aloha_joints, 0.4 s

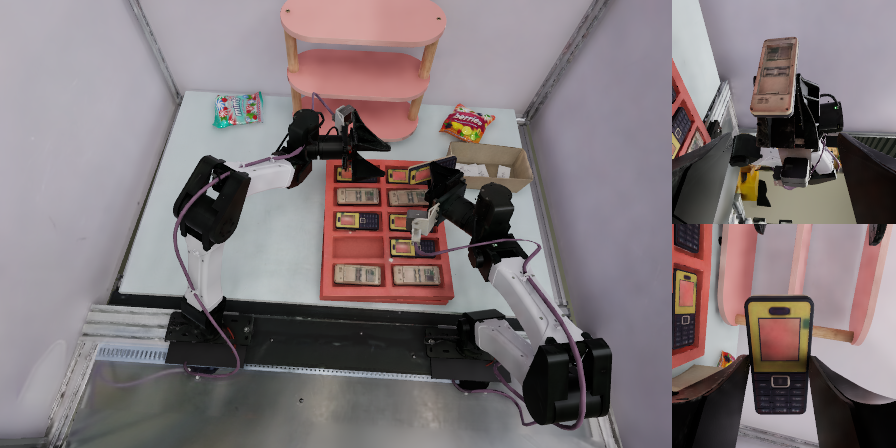R joints 10 54 28 11 -31 -97, 325 -189 228, 72 66 -22, 17 14 98, 48. L joints -29 116 74 39 55 -90, 358 -73 238, 10 -99 -2, 4 -2 100, 85. Camera -199 10 946, 47 1 -88, 6 -100 2
[-0.509, 2.023, 1.289, 0.685, 0.965, -1.575, 0.98, 0.166, 0.944, 0.492, 0.187, -0.547, -1.690, 0.56]

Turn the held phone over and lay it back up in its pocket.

[-0.567, 2.056, 1.373, 0.665, 0.947, -1.590, 0.99, 0.179, 0.970, 0.376, 0.578, -0.678, -1.566, 0.07]
